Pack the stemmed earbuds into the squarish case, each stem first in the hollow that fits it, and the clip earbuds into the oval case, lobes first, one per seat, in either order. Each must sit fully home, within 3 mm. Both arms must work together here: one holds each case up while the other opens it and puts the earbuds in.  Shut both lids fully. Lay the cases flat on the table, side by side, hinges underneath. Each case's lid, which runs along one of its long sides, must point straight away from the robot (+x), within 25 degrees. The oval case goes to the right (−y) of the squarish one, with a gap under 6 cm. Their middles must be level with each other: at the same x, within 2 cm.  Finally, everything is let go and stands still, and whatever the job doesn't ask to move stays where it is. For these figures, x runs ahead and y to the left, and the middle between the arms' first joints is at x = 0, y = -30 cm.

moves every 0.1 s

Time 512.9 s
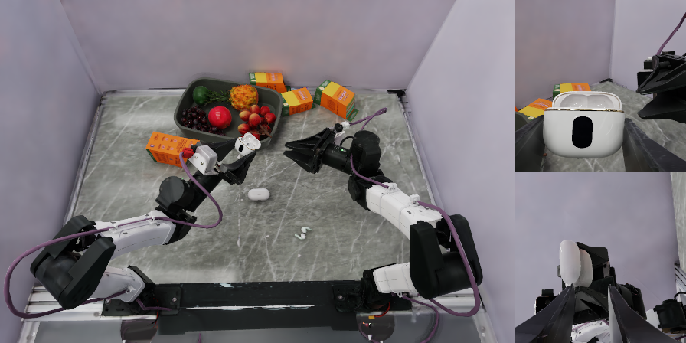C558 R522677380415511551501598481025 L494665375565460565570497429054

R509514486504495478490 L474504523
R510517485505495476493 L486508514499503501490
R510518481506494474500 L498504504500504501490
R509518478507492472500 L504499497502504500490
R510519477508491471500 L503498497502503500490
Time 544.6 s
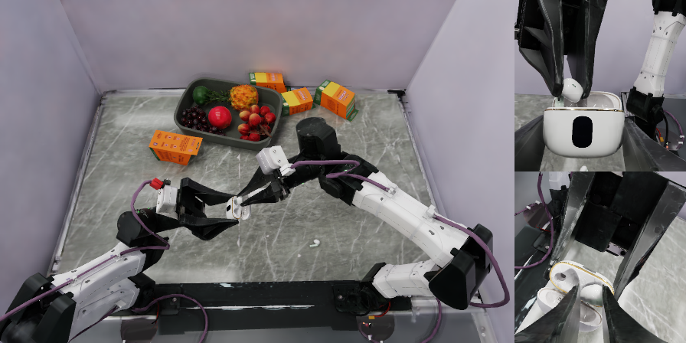C558 R493660333409515463460477589022 L491665331591459506506498400054

R500499500500500501505
R501497499
R501497499
R501497499
R501497499
R501497499
R501497499
R501498499
R501498499
R501498499
R501498499
R501498499
R501498499
R501498499
hold
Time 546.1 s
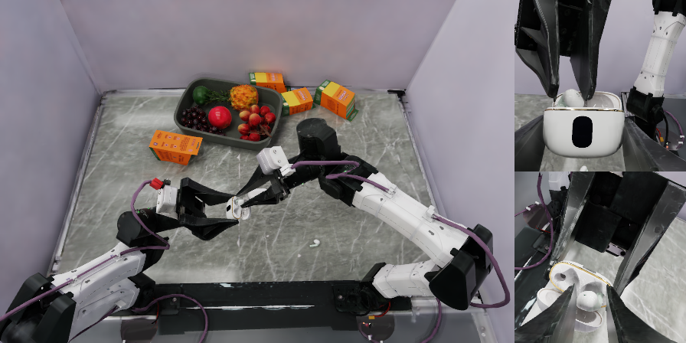C558 R493660333408515463460476589024 L491665331591459506506498400054

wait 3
R504497501
R508495502
R512494503499501499494
R513494503499502498494
R511494502499502498488
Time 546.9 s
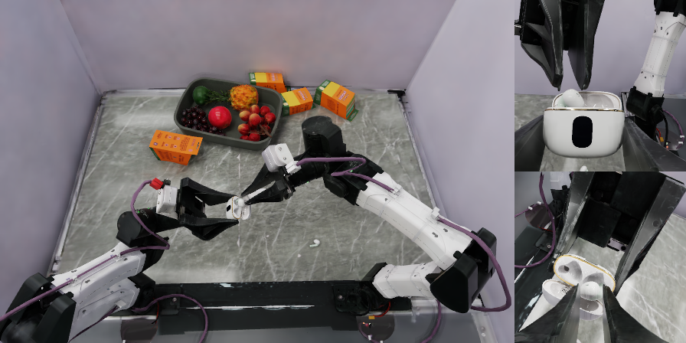C558 R496659333408515463461478589017 L491665331591459506506498400054

R507496501498505495490
R504499500497508492491
R503500502496512489494
R503502504495515487495
R502504503494516486500
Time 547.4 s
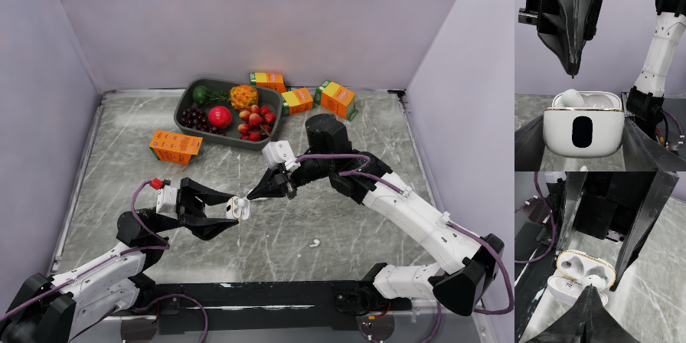C558 R497657333407521471467483593000 L491665331591459506506498400054

R502506503493517485500
R500507503494514488500
R498508503496511490500
R496508503498508493500
R494506503499506495500
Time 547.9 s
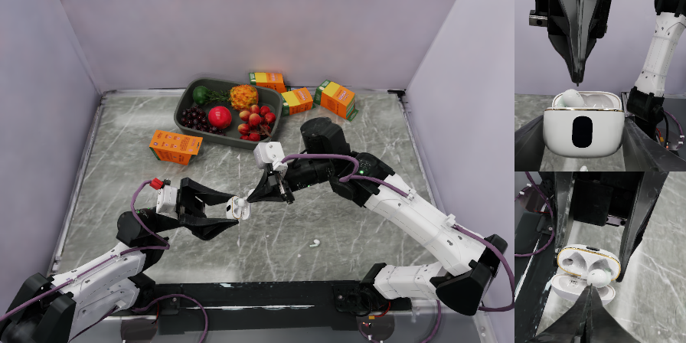C558 R497659333407530480476490597000 L491665331591459506506498400054

R495503503499505497500
R496502504499504498500
R497502505500503498500
R497501504
R497501504
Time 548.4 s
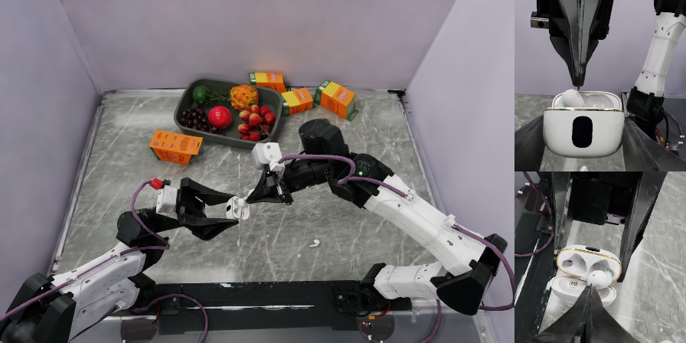C558 R497660333407531481478492597000 L491665331591459506506498400054

R497501504
R497501503
R497501502
R498503502
R499503501
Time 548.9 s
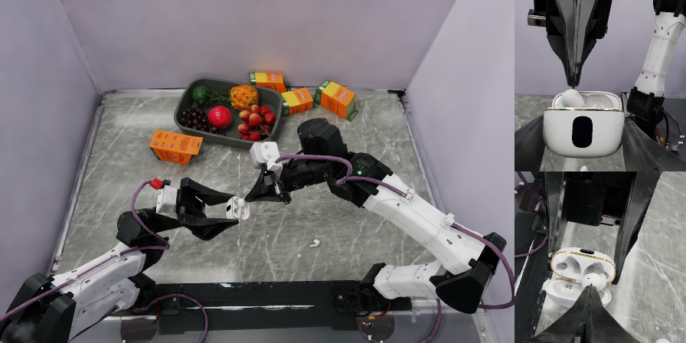C558 R496660334407532483479491597000 L491665331591459506506498400054

R500502501
hold
hold
hold
R498500499501500495500
R496501499502501490500
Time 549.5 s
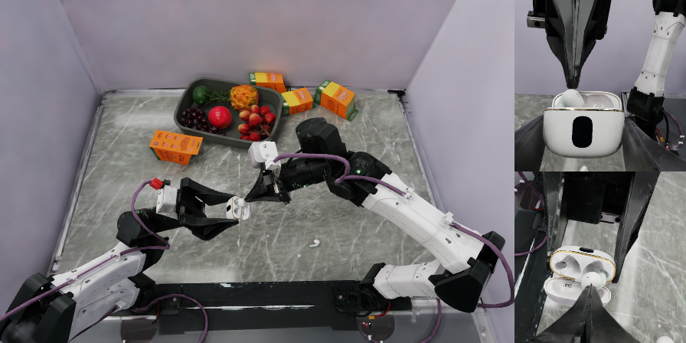C558 R495659334407534483479492597000 L491665331591459506506498400054

R495502499503501487500
R497507500503502486500
R500511501502502489500
R500511501502502492500
R499509500502501495500
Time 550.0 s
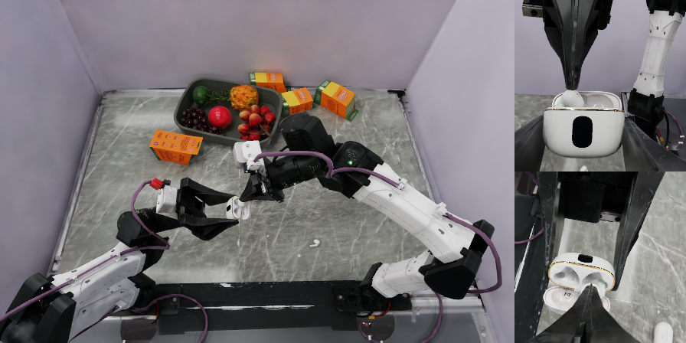C558 R493659333412544485480492598000 L491665331591459506506498400054

R497505500502500498500
R496504500
R496504501
R497504501
R497504501
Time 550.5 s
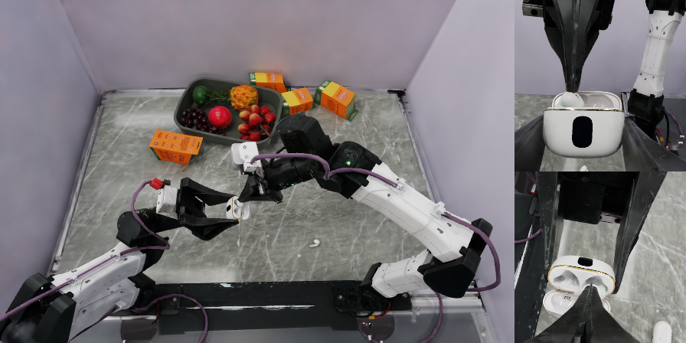C558 R492660333412545485480492598000 L491665331591459506506498400054

R498504501
R498503500
R499502500
R499502500
R499502500
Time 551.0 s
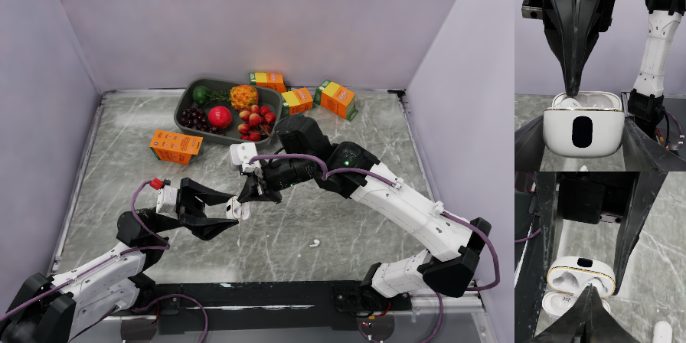C558 R492660333412546485480492598000 L491665331591459506506498400054

R499502501
R500502500
hold
R500502501
hold
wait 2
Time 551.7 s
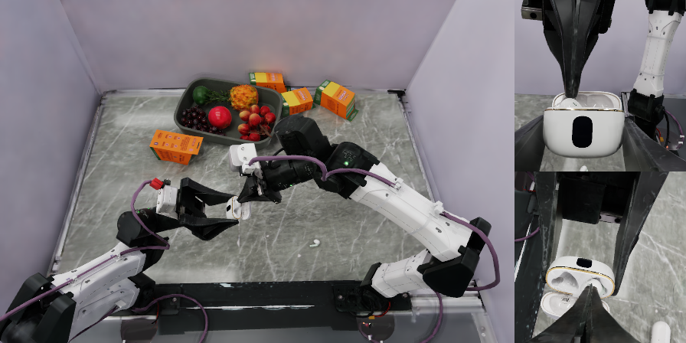C558 R492660333412546485479491597000 L491665331591459506506498400054

hold
hold
hold
R506493500
R512486500
R517479500499500499534
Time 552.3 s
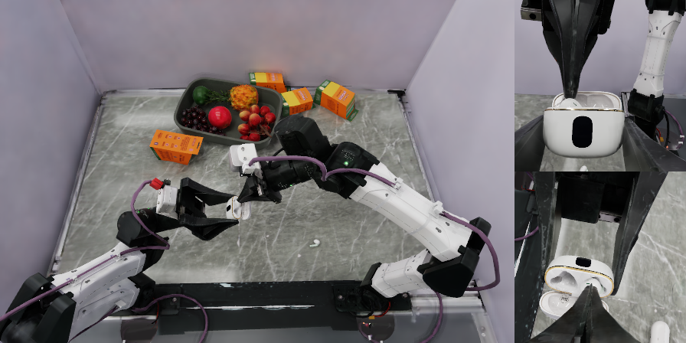C558 R492660334412546486479491597003 L491665331591459506506498400054

R521473499499500499534
R520473497493504497527
R518481495486509494500
R517490494480513491500
R518496496476517489500
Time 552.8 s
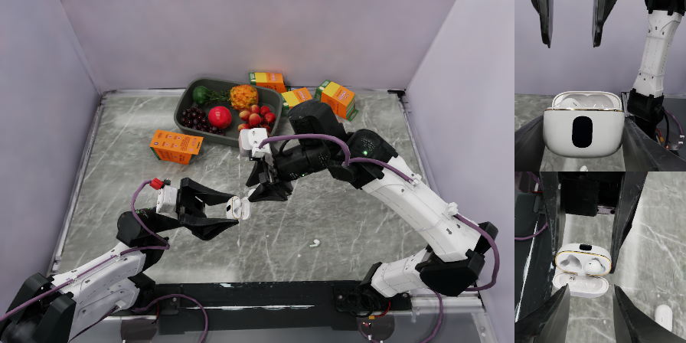C558 R497652334413548489486498599033 L491665331591459506506498400054

R520500499475520488500
R521502500475521488500
R522504500476522488500
R522506500476523488500
R522508500477523489500
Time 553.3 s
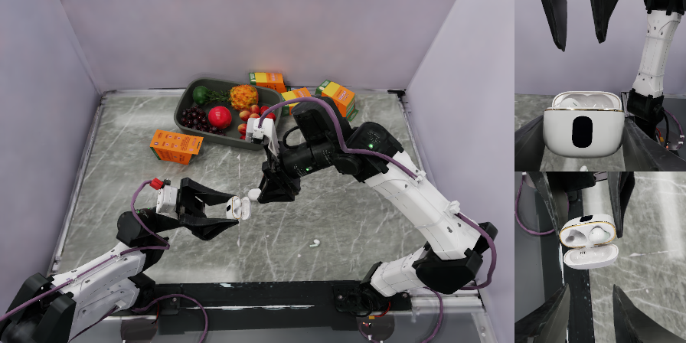C558 R503654335418557495510523597033 L491665331591459506506498400054

R522509500477524490500
R523512500477524490500
R524515499477524490500
R526519498477524490500
R528519497478524491500
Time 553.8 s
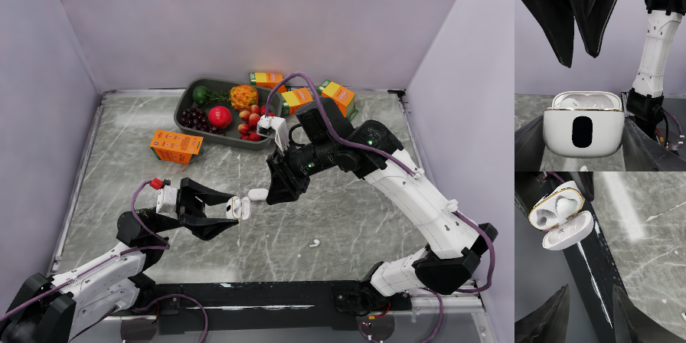C558 R509661337425566500537543582033 L491665331591459506506498400054

R528518496479525492500
R528518496480525492500
R527520496480525492500
R527522497481525492500
R527525498481525493500
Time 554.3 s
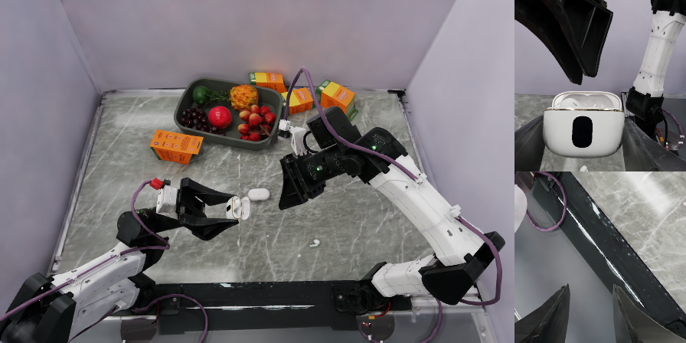C558 R518670338432573504561553558033 L491665331591459506506498400054

R527525498481526493500
R526525498482526493500
R524524499482526494500
R524525499483526494500
R523526500484526494500
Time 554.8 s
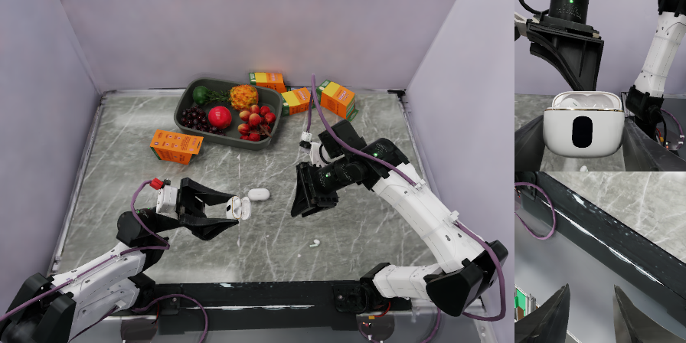C558 R527682338441581505579556525033 L491665331591459506506498400054

R522526501485526494500
R521526502485526494500
R521526503486527494500
R521527503486527494500
R520527502486527494500
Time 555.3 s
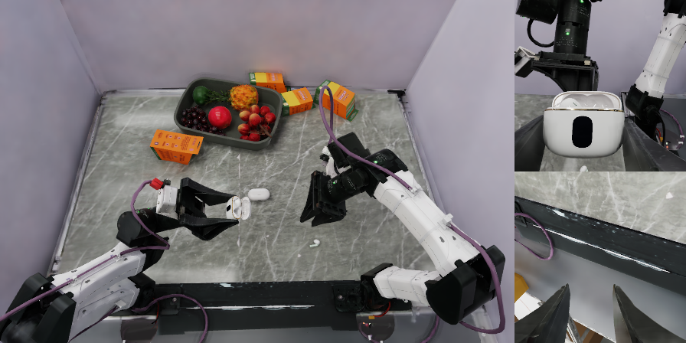C558 R534695338450587505586550490033 L491665331591459506506498400054

R520527503487527494500
R519527503487527494500
R519527503487528494500
R518526503487528493500
R518526503488528493500
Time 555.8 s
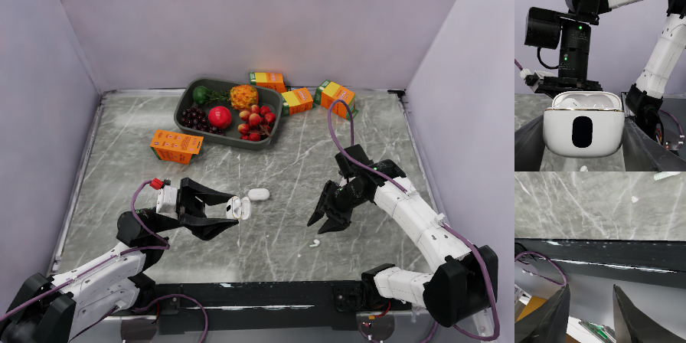C558 R541707339459591504582539457033 L491665331591459506506498400054

R517526503488528493500
R517527502488529492500
R516526502488529492500
R515525502487529492500
R514525502487530492500
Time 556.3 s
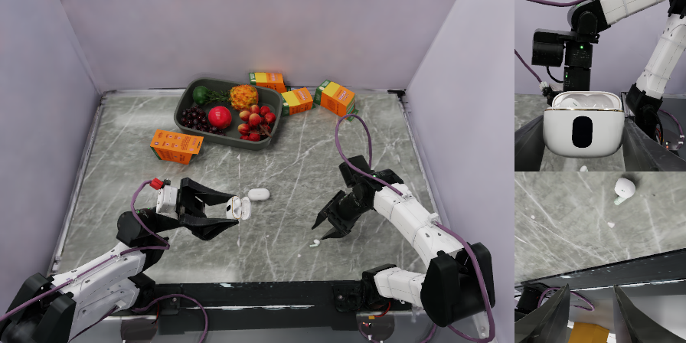C558 R546717340468595503567525430033 L491665331591459506506498400054

R513525502487530491500
R510518501490523493500
R509516501490522493500
R508515501491521493500
R508516499490521493500
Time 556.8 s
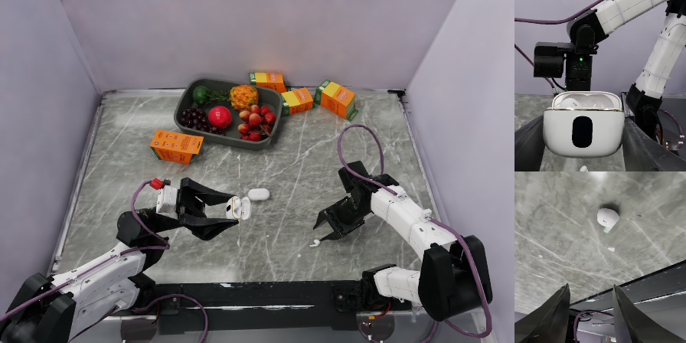C558 R548724341474597501549514414033 L491665331591459506506498400054

R508515497490520493500
R507513497491519493500
R507512497491518493500
R506512496491517493500
R505509495492513494500
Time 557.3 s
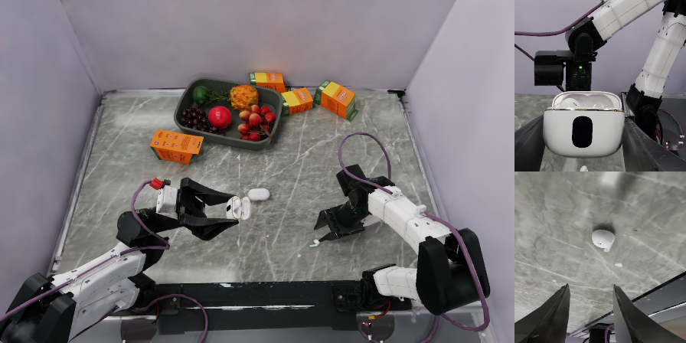C558 R549728342479598499533506406033 L491665331591459506506498400054

R505508494493512495500
R505508494493511495500
R505507493493509495500
R505505493494507495500
R504503493495505496500
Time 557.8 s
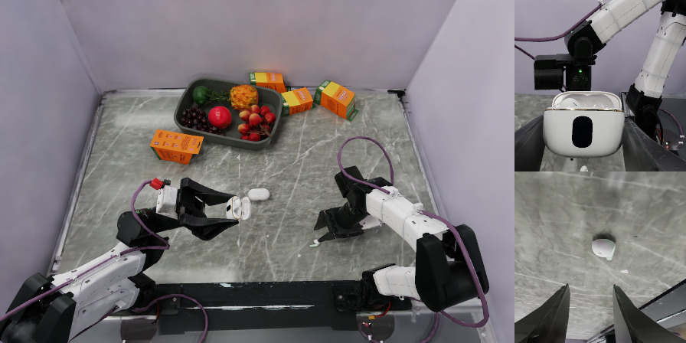C558 R549730342480598498524503403033 L491665331591459506506498400054

R504502492495503496500
R504502492495503497500
R504502492495502497500
R505502492495502497500
R504502493496501497500
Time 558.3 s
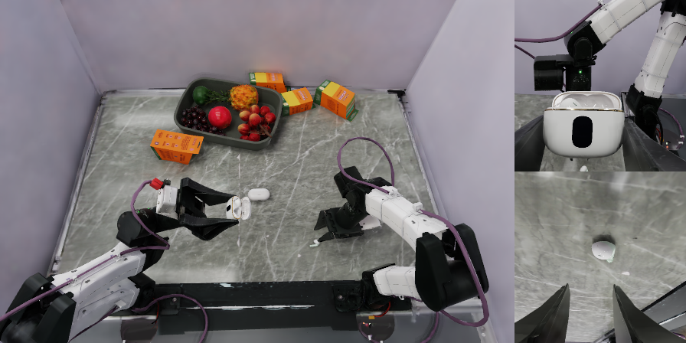C558 R550730342482598497522501403033 L491665331591459506506498400054

R503501494497501498500
R501500496
hold
hold
hold
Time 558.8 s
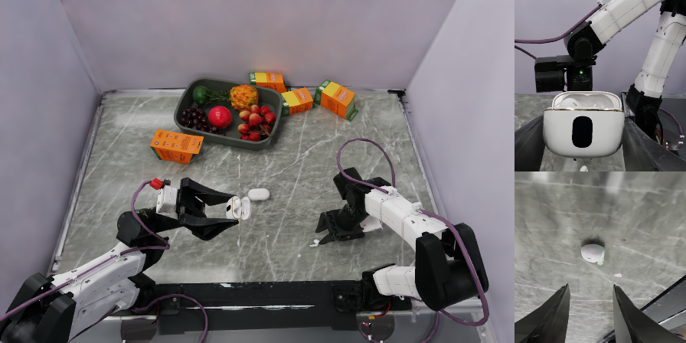C558 R550731340484599495521498402033 L491665331591459506506498400054

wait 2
R501506501
R502512500501499501500
R502517499
R502517501
R501512505502498501500
R499510507503498501500
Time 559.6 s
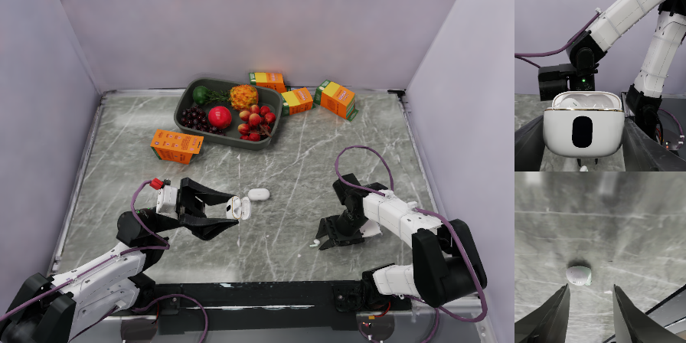C558 R551736338484598492522496402033 L491665331591459506506498400054

R498509507503498501500
R498511505502498501500
R499511504
R499509504
R499506505503499501500
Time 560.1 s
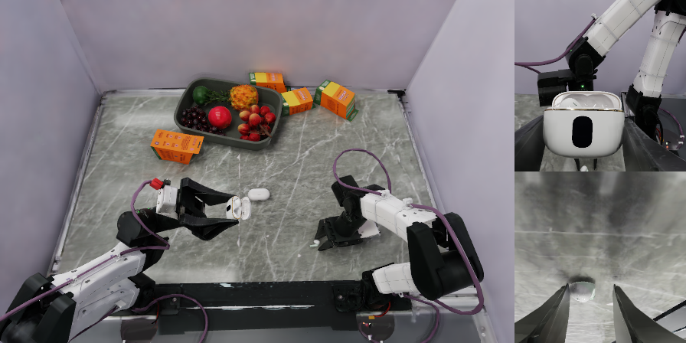C558 R551739338484598492522496403033 L491665331591459506506498400054

R499503505503499501500
R499502504
R499502503
R499502503
R500501502
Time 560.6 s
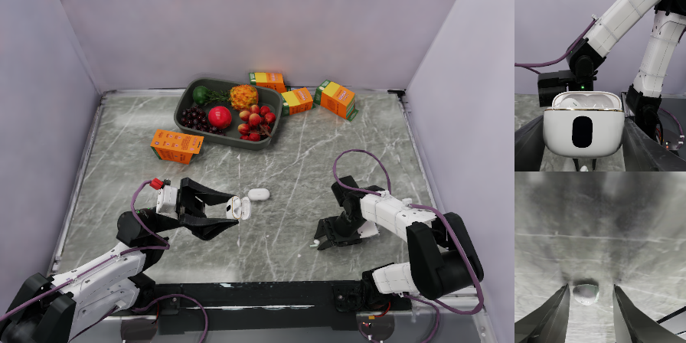C558 R551739339484598494522497402033 L491665331591459506506498400054

R500501502
hold
hold
hold
R501500499500500500494
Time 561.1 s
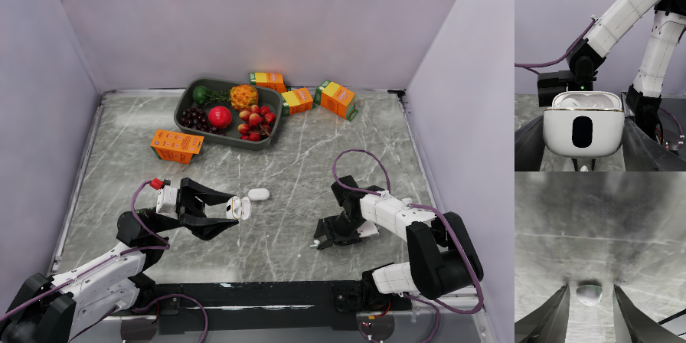C558 R551739340484598494523498403033 L491665331591459506506498400054

R501500499500500500494
R500500500500500500488
R500499501500500500488
R500499501500500500488
R500499501500501500489
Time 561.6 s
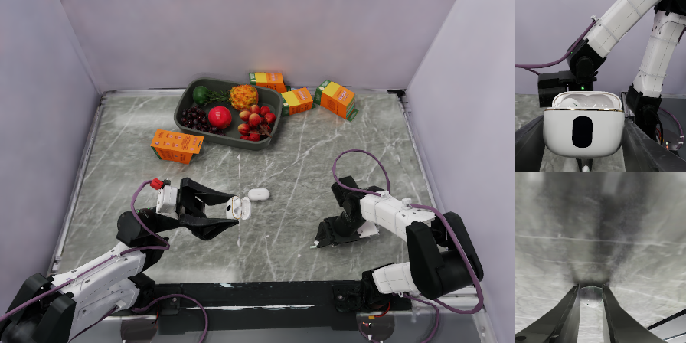C558 R551740339484598494523498403018 L491665331591459506506498400054

R500499501500500500490
R500499501500500500494
R500499501500500500494
R499499501500500500494
R499499501500500500504
R500499501
hold
R501486502502499499500
R501473502503496499500
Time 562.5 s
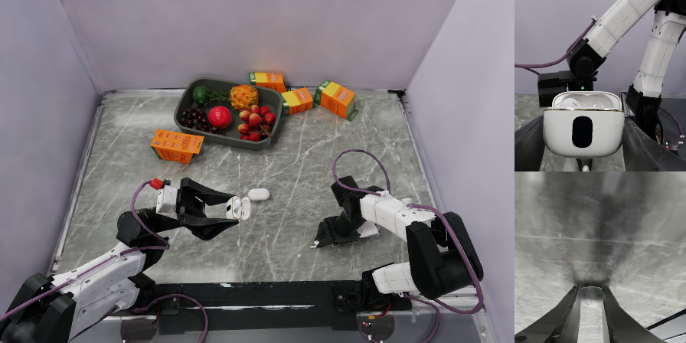C558 R551739339484599494524498403017 L491665331591459506506498400054

R505459507507492497500 L509497494
R510451510511488495500 L518495487
R513455508510487493500 L523494485
R520460508509486491500 L531496491500494500490
R525464510508485490500 L538500503499487501490
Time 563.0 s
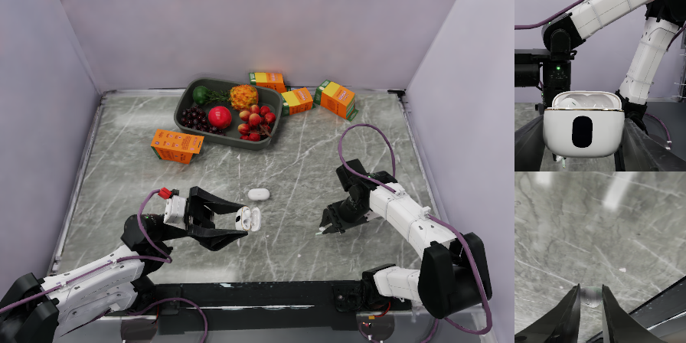C558 R553723345489599505536508407017 L498663324591458502502499400054

R527466514508485490500 L541503508500483502490
R527466518510484490500 L541509518499478503490
R527467521510484490500 L536507525501474503490
R528468523509484489500 L533503527503473501490
R522478517506487491500 L521495522504479499490
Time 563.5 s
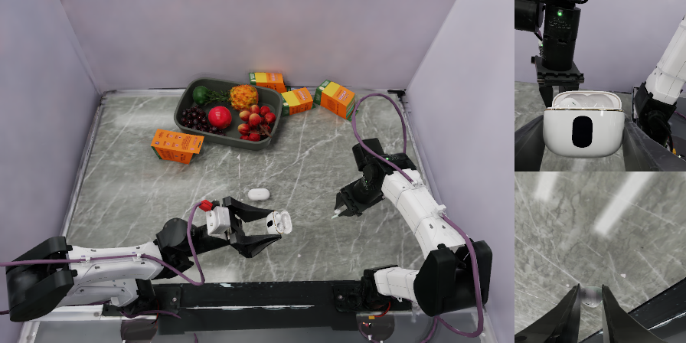C558 R562710354497599516550515415017 L515672326592467520520497402054

R520479518506487490500 L519489524505480496490
R520478520506487490500 L521484525506480494490
R523471527508486489500 L530484526506480494490
R519475525508489491500 L523486519505485494490
R517475524507489490500 L521485522505485494490
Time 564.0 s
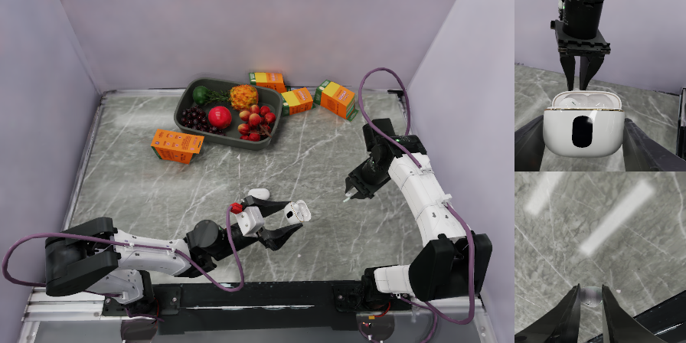C558 R568702362503597524563516424017 L525676335587470539541501409054

R516474524506489489500 L520483525505485493490
R517468530508488488500 L529485528505484493490
R516473526507490490500 L524488521505488495490
R514473524507490489500 L522491522504488495490
R512471523506490488500 L521489525505488495490
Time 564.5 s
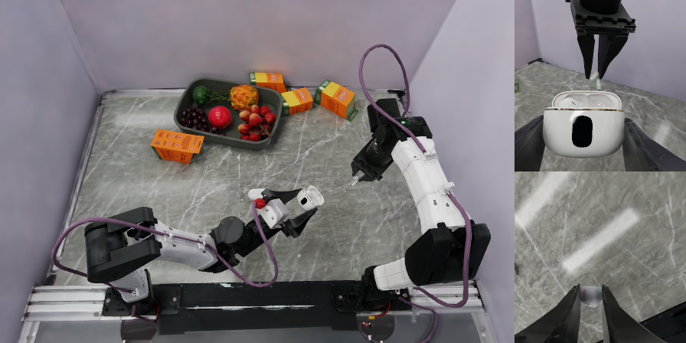C558 R572693371510595531573514433017 L534678345579469553556503417054

R510465529507489486500 L526488530505486494490
R509471524507492489500 L521491524504489496490
R505472522507491488500 L519493526503489497490
R501472519506491487500 L519493529503488497490
R499465524507489485500 L525493534504487497490
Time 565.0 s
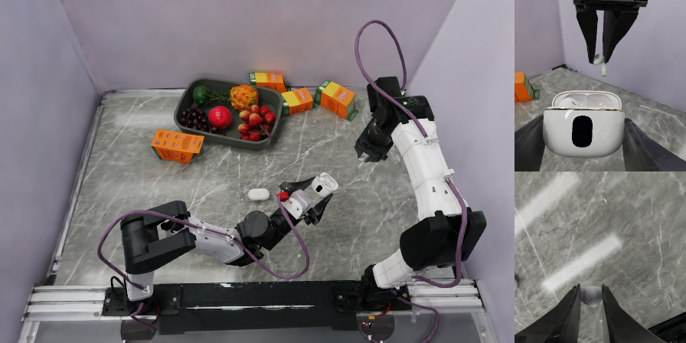C558 R574682381518590539581509443017 L545679355570466563567504426054

R499470521506491487500 L519497529503489498490
R499473518506492486500 L516501532503488499490
R498475515505493485500 L515499534503487499490
R495471518506492484500 L521498539503485498490
R496475516506494487500 L516500532503488499490
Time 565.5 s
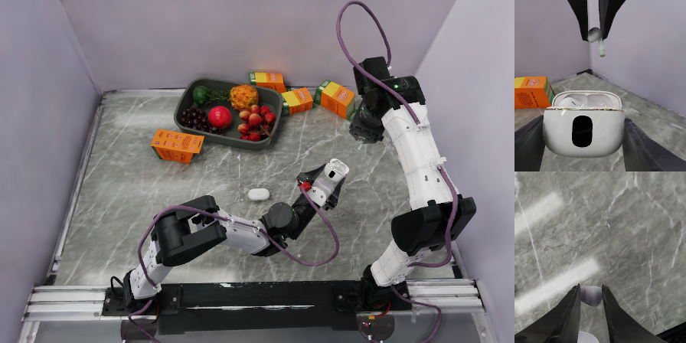C558 R571673388525585547588500453017 L553682367560464572578505438054

R496483514505495487500 L515504533502487501490
R495490512504496488500 L515507535502485502490
R491492514505495487500 L519506540502483502490
R493492513505496490500 L518513539502479504490
R497492509505498493500 L513519535501476506490
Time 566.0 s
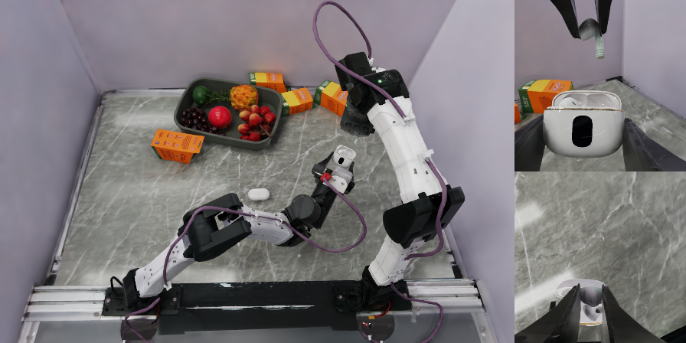C558 R567672391532581549591489459017 L560685380544462582589505455054

R501490508506500496500 L507515524501481505490
R502490507506501498500 L502509514501486505490
R501490506506501498500 L498503506501491504490
R500498506506501499500 L499494503501495502490
R499505506505500499500 L501493502
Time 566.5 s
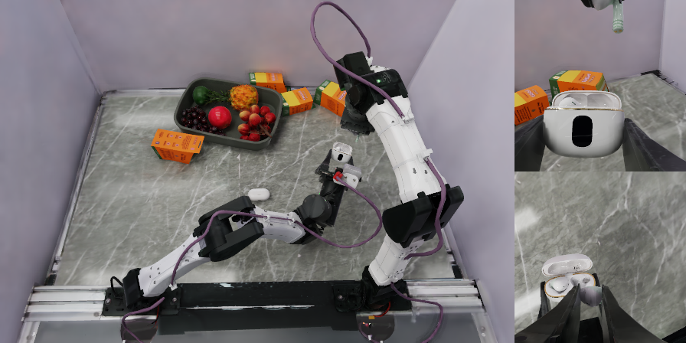C558 R568671392534580550590488458017 L560689385531464588595509470054

R498509505504500500500 L502495501
R498511502503500500500 L504495500
R498506501505500501500 L505495499
R498503500506500501500 L505495499
R498502500506500502500 L505496499
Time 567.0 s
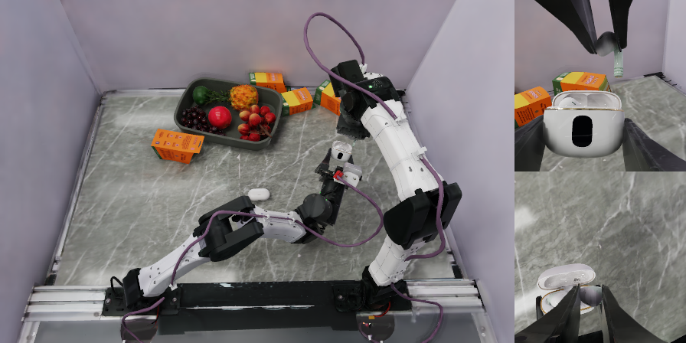C558 R568678393535580549590486459017 L560688386530464588595508471054

R498501500506500502500 L504499500
R498502500505500501500 L503502500
R499501500505500501500 L503502500
R499499500504500501500 L503501499
R499497499505500501500 L503500499
